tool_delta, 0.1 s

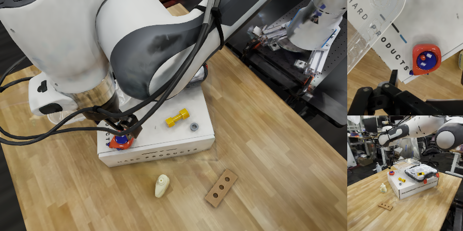R -142 456 196, -1 100 -2, 90 0 -43, 85. Camera 650, 0 89 45, 100 0 0

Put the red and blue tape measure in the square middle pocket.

R500504509500500500501
